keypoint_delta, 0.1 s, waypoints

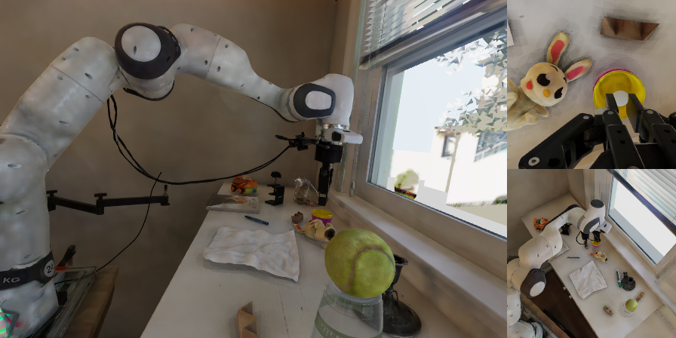R 216 171 699, -1 100 0, 37 0 93, 17. Camera 253, 1 14 99, 100 -9 0

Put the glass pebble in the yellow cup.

R505502503506501517493501485
